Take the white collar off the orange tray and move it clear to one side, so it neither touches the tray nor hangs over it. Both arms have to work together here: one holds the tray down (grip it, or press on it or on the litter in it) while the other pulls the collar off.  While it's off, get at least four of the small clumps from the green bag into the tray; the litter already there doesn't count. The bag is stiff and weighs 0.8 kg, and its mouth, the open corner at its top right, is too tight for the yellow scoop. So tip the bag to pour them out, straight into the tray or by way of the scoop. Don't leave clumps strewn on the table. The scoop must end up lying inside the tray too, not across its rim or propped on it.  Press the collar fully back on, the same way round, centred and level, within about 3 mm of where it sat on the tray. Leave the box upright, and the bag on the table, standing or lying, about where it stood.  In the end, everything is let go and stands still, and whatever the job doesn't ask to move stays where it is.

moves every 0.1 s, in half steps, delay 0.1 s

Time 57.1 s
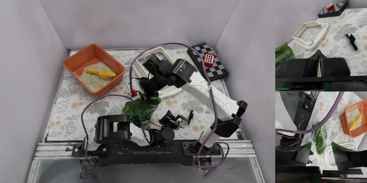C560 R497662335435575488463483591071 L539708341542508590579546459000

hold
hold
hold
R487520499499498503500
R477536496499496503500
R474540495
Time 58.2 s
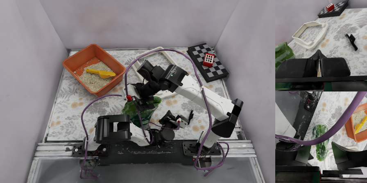C560 R492671333437576484459486590071 L539708341542508590579546459000

R483510505503502507500
R483506505503502507500
R484510502502502506500
R484508502504502505500
R486504503504502505500
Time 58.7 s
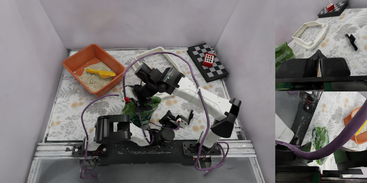C560 R489674332436575483459485590071 L539708341542508590579546459000

R492502506504502505500
R495502509504502505500
R497500510
R499500509503504503460
R499496509503504503460
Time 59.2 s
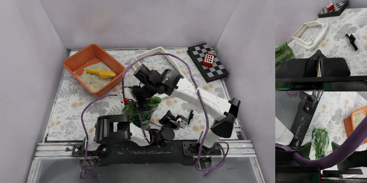C560 R488675332435574483459485590061 L539708341542508590579546459000

R500496506503502503460
R500494506503502503466
R502496504503502501471
R504498498502500499486
R504498498502500499485
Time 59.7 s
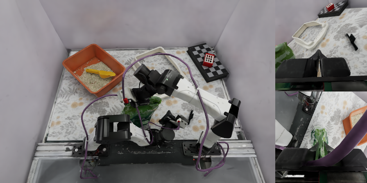C560 R488675333434574484460483590015 L539708341542508590579546459000

R504498500502500499485
R505498502
R503498503
R503498501
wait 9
R510476504
R518452508
R523426510
R517402519501500508490 L498500501
R503394529502502514490 L495498504500498500500
R491394536506504519490 L490494508500496500500
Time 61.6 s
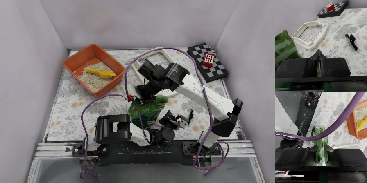C560 R497665333440579485462489592014 L539708341542508590579546459000

R479406550505514522490 L478490520503490501500
R473416556504522520490 L467484531505484502500
R467432568502536521490 L453474543508476503500
R461444574500546522490 L442468554510472504500
R458454576502552525490 L436460559512468502500
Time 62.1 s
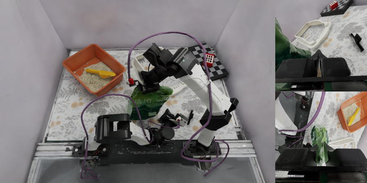C560 R498653341437578496477486596014 L535707345535507594580550467000

R452456578502556527490 L433456558512468502500
R445452581507558532490 L432454556512470502500
R438446586509560537490 L425454559512468502500
R436440587510560541490 L420452557512476504500
R437434584511560543490 L414452553512482504500
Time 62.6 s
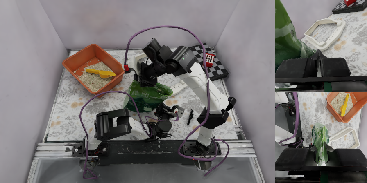C560 R497651351437576517509485598014 L527702355520502598582554482000

R435426579513554547490 L403452548513494510500
R433418575516550550490 L401448547515506511500
R442420563517538547490 L419454540513510510500
R444414553518528549490 L422452543515508509500
R444412549520520550490 L426452546515506511500
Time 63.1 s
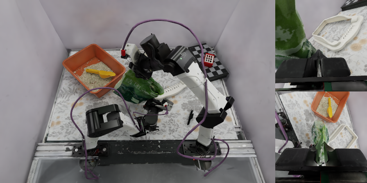C560 R492647360435567537536484592013 L512697363521498598578561485000

R442406548522516554490 L418456549518506517500
R447412539522512549490 L429460542516504513500
R451404533523508551490 L429452542517502510500
R455394527523504551490 L427446543517500510500
R457382526525502557490 L414440548520498511500
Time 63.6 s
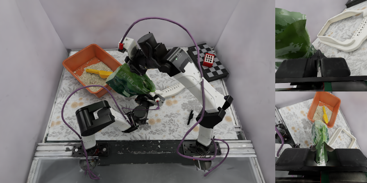C560 R486645366432558545544484588013 L501695370525496597569571485000

R463380520524500553490 L424438542519496505500
R460382519524498553490 L422438543519494505500
R460386519521496552490 L423436540519494505500
R455384521522494554490 L411434547520494507500
R459388515519494551490 L418436538519492503500
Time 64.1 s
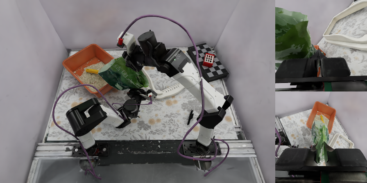C560 R481640371426545550547482586013 L490691379525494597561578489000

R454390515519490551490 L414436538520490502500
R450396514516488550490 L409440537520490501500
R442400517516486550490 L399438544520488502500
R443408515515486548490 L409446535518488501500
R438416517515484546490 L406448534519486503500
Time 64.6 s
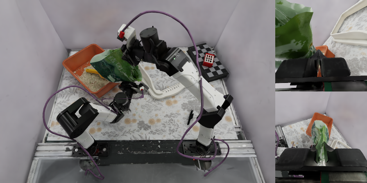C560 R477633375421532552549483585013 L478685388523490597557582495000

R436420518512482545490 L405448532519488505500
R430420520513480547490 L396444536520488507500
R436420513512480545490 L406444528521488504500
R437416509514478544490 L405438526522488502500
R438412508514478544490 L405430526526488500500
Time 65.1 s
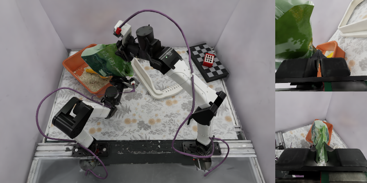C560 R470633381417524550548485586013 L466685395521492597551586496000

R434410512515478548490 L392426531529488501500
R441410505515478546490 L405426522529486501500
R441412505515478546490 L407424521529488503500
R441414505515478546490 L408422523530490505500
R435416511515476548490 L396420530533490506500
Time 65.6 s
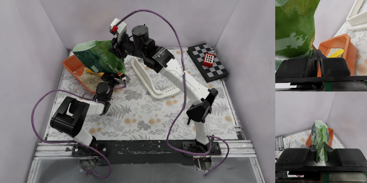C560 R462633386414515548546487588013 L452685401519491598547588498000

R443414504516478545490 L410420524533490506500
R448416504516478545490 L414420527533492508500
R450416505517480547490 L415414530537494511500
R446412511519480551490 L401406538541492511500
R451408503520478550490 L411402530541490511500
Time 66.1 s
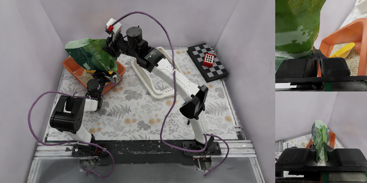C560 R453636392411507546545491589013 L437688407518494598543590497000

R452410500520478550490 L412398528545492514500
R454410497521478552490 L414392527546494518500
R447412502523478556490 L401388532549496519500
R453410496524478553490 L413388525547494520500
R454416493525478555490 L416388522548496521500
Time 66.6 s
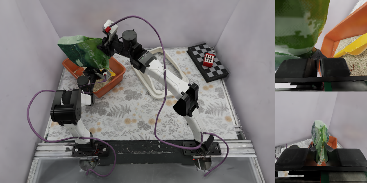C560 R445640398410497544545494589013 L422690414517494598539592498000

R458418491525478555490 L418386523550500527500
R455422495527480560490 L408382529552500531500
R461418490525480557490 L422384521551500529500
R464428487526482558490 L423384519550502533500
R470432484528484562490 L423382519551504540500
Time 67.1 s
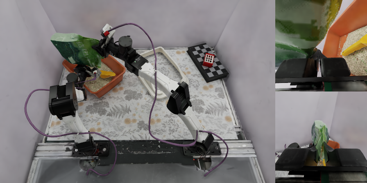C560 R438646404411485543544497590013 L409692420520494598534594499000

R467438488530486568490 L411376526553506545500
R477430481528486562490 L430376514552502542500
R481446475530488568490 L433382510551506546500
R486460471531492571490 L434384512551510555500
R494450470531492570490 L446376511552508552500
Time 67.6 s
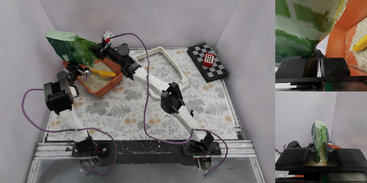C560 R431653408416467542545499589013 L395693427528491596524597502000

R504470462532494573490 L453378506552510559500
R518482454533496575490 L466382501549512562500
R524468453530496568490 L483378501550512558500
R533478448529498566490 L495382493548514558500
R539480443527498560490 L509388485544514555500
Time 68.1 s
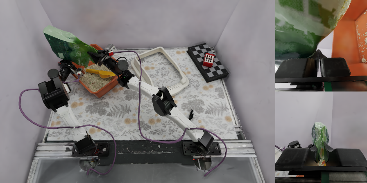C560 R429661408428444540547502588013 L386692430536490593509599508000

R543484441526498558490 L514384488544514555500
R542488444526496552490 L514386488545510553500
R540490445523496547490 L515390485544508549500
R538488445521496541490 L519394483542508545500
R536488446520496537490 L519396483541506542500
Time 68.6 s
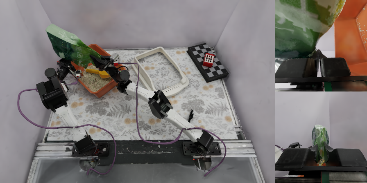C560 R432664405440430539550505586013 L388690430544491589497599511000

R533490448518494534490 L517394484542506539500
R533494448519494531490 L514392486542504539500
R532498450519494531490 L511392485541504537500
R531502448518494529490 L511392485541502537500
R530502451518492527490 L509392485540502535500
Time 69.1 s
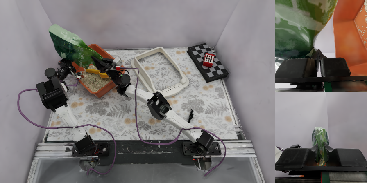C560 R435665404447424539552507585013 L390690429549492587492599513000

R524496453516492524490 L507392486540500533500
R520494455515492522490 L505390487541500531500
R519494456515490520490 L504390488539498527500
R519494456515490520490 L502390488539498527500
R517490458514490518490 L502390488539498527500
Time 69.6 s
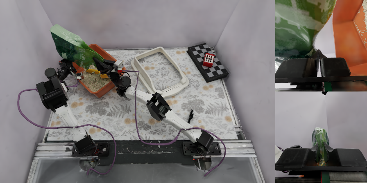C560 R436666403450422538553508585012 L391690429550493586489598514000

R516490459514490518490 L500392489537496526500
R510488461512490514490 L499400487536496524500
R505490465511490511490 L501410487532496519500
R499492472507490506490 L501426487526496515500
R492500480504492498490 L500446489520498511500
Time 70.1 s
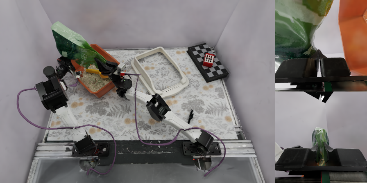C560 R440663399458415532552507585012 L391681428551488585481595525000

R483510490500492494490 L500470494511498506500
R478518500495494489490 L502492499
R475516508494496485490 L503504501
R477518514493498488490 L503508503
R478514515493500488490 L505510502
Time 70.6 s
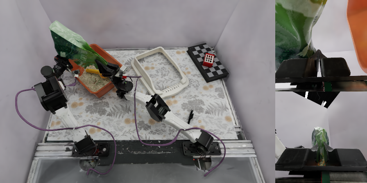C560 R441663396460413528549506587012 L389676427550484585477592530000

R480508515493500488490 L507510501
R484512513494500490490 L512510502
R485514511494500492490 L512510502
R485514511494500492490 L513510501497506499500
R487512510494500492490 L513510499497506499500
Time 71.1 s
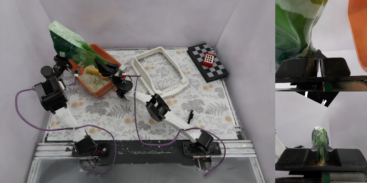C560 R440662397458414529548506587012 L388676427547484586477593530000

R489514509495500493490 L513510499498506501500
R489514509495500493490 L514510498498506501500
R490516508495500493490 L513508499
R490514508498502494490 L513508499
R492514506498502494490 L513508499
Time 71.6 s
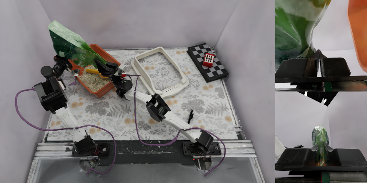C560 R440662397457415530548506587012 L388676428547484587478593529000

R493512505 L511508500
R498518501 L511510500
R498518501 L511510500
R500514500 L511508500
R498510501 L509508501
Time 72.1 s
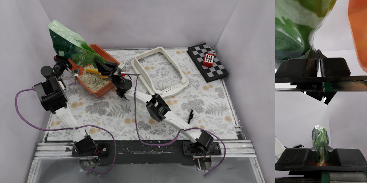C560 R439663398456415530548506587012 L388676427547484586478593530000

R498510501 L509508501
R498508501 L509508501
R498508501 L508508499
R498508501 L508508499
R498508501 L506508500
R498506501 L504506500
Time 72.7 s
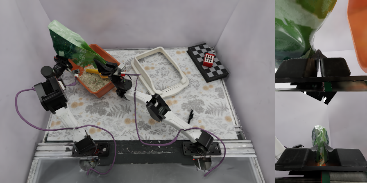C560 R439663398456415530549506587012 L389676427549484586478593530000

R498506501 L503504501
R498506501 L501504502
R500506500
R499504498
hold
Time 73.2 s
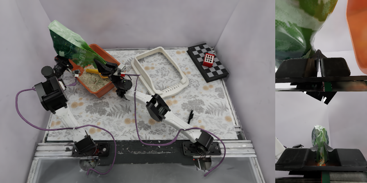C560 R439663398456416531549506587012 L389677427549484586478593529000

R489480515495496489490 L493500509498496490500
R481458532491492478490 L486500519498492479500
R475428545488490466490 L488498522495488467500
R473396550486488456490 L492492523497484460500
R481390534490486465490 L487478516498484464500
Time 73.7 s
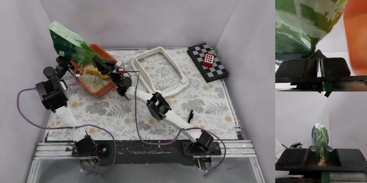C560 R435663404444425535549504587012 L390682430547484587488596524000

R491382515490486465490 L497470503500480459500
R498384501492484464490 L501468493499478455500
R502400488496486474490 L495466489502478462500
R515378472498486475490 L514442477506478463500
R527356456502486478490 L523410467513474462500
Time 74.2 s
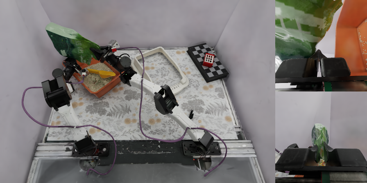C560 R433656412424451542548501588012 L398690431541486590509599511000

R526360448506486489490 L505396465518472469500
R524364447512486504490 L483378475525474481500
R517378447515486515490 L458374483530474490500
R521378440513484510490 L466388469526470485500
R528370430508484499490 L490396454522470476500
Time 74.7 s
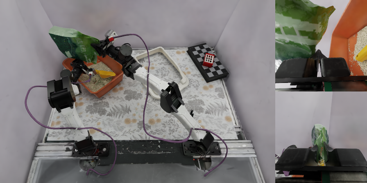C560 R435649412417465544547498588012 L407691428538487592519598506000

R528368432510484503490 L487390458523470478500
R526368437513486512490 L472376473531472485500
R529360434513486512490 L471372471532470483500
R522376439512486513490 L454388473530468483500
R532372431507486506490 L474394459526468479500
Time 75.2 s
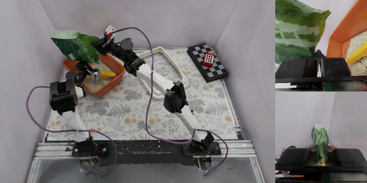C560 R438644408413476543546495589012 L417690423535488593528596501000

R528374437510488513490 L464390469528470484500
R535364427509488511490 L474388459529468482500
R529370434511488517490 L459388469531468485500
R532366426509488511490 L471394460527466480500
R525374434511490515490 L456398473527468482500
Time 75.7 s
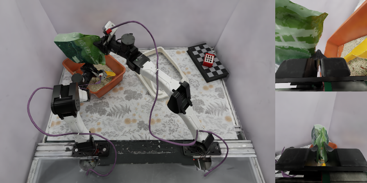C560 R442640404411485544545493589012 L426687418534488593533594500000

R522378437511490517490 L449404476525468483500
R528372430511492517490 L462404470524468479500
R535368421508492514490 L476408458522468476500
R532370426509492516490 L470410463521468478500
R526374437509494522490 L454410478525470481500
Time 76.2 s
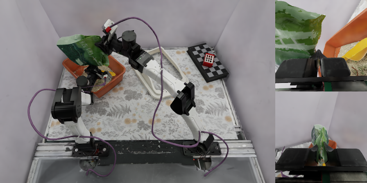C560 R446637399410494543544490589012 L434685411533487594537593500000

R526374437509494522490 L456416477521468478500
R521382442509496522490 L452428479517468478500
R534378430506498519490 L474432463515470474500
R531376438507498523490 L463426474519472477500
R537370433507500523490 L474426468518472475500
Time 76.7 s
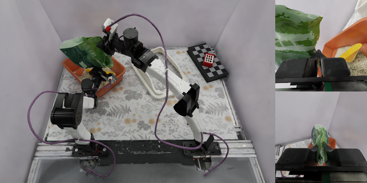C560 R449635394409500542542487590012 L441684406532487594541591499000

R541366431507502523490 L479428465517472473500
R535372438506502526490 L467436472514470475500
R532376446507504527490 L456438483514470475500
R535374449507506527490 L456444483511468474500
R541374442506508526490 L472452473508468473500
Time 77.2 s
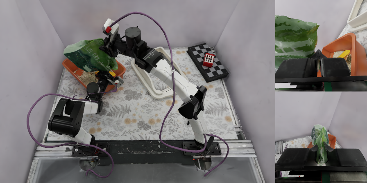C560 R452632388410505543541485590012 L450681400534485593544590499000

R550376432505510522490 L486458460505468470500
R546374442507510527490 L472456473508470471500
R538370456508508531490 L451454490508468473500
R537370459509510533490 L451462490506466474500
R543374452507512532490 L464470480503466471500
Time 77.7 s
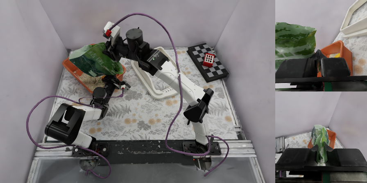C560 R456632381411514544542484589012 L461680392537485592547588496000

R554372441506514530490 L482474466500468468500
R551366451509514533490 L468468479503468471500
R540360466511512539490 L442464500505464474500
R531360481513510542490 L422468515505460476500
R535368475510514539490 L439480504501462476500
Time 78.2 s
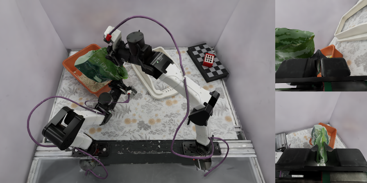C560 R460633375413520546543483589012 L471680384540485590551586492000

R546372464508516536490 L462488487498464473500
R546368466509516537490 L458486491499466472500
R542360476512514540490 L441480505500464474500
R533350486515512546490 L418476523502460478500
R530348490515512548490 L408476529503458481500
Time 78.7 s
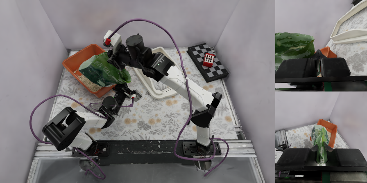C560 R462636371416526547544482588012 L477682379542486590553584488000

R530346490515512548490 L410476528503458481500
R530348490515512548490 L411476530503458481500
R530350490515510548490 L413478529503458481500
R529358492514510544490 L416486528499460483500
R537376480511510537490 L447504509493464483500
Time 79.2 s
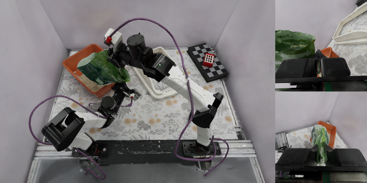C560 R463632371415522549546484587012 L475678379540480590556582493000

R537388480511512532490 L457514505489468485500
R542402476509514527490 L482526488487472484500
R543416474508514520490 L506538474482480483500
R543430474507516517490 L523550462480482482500
R534434484509514516490 L515556472478484488500
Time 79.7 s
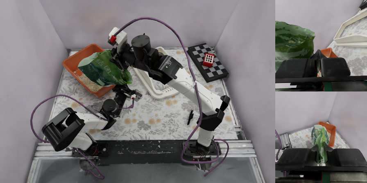C560 R468629365418524552550486586012 L479677374536478591562578494000

R529442490509514516490 L515566474476484488500
R524444495509514516490 L519572473474484489500
R527446491508514514490 L529578464473486487500
R524440495509514518490 L524570473477488490500
R520434501512512519490 L525568472477488490500
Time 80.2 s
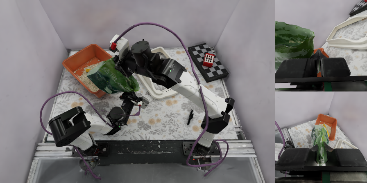C560 R472636359423537552551485585012 L489683364538482591567573486000

R519428503513512521490 L527562472476488488500
R518426501512512519490 L537562463476488484500
R515418505514512523490 L530556473479488487500
R510418509513510521490 L535554470479488485500
R505418513513506521490 L536552468478486483500
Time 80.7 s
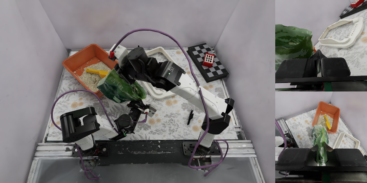C560 R476644355430550551551485585012 L499689356540487591571567478000

R500422511512504519490 L544554460475484480500
R490426517515504520490 L530560468477484490500
R481438517515496515490 L531570466475486497500
R475446517516490513490 L536574461476486504500
R471452514515484509490 L546578455476486505500
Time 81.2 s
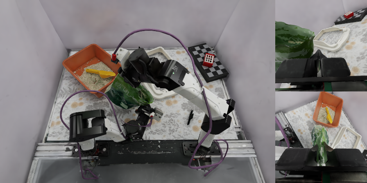C560 R481645350434559546549487586012 L509688348536487592584548474000

R474452511516478508490 L550586443479494517500
R473448509521474509490 L543596435484502528500
R468436517526478515490 L527596444489504537500
R465426521530476520490 L527600439491508542500
R465418525534476525490 L529606434495512545500
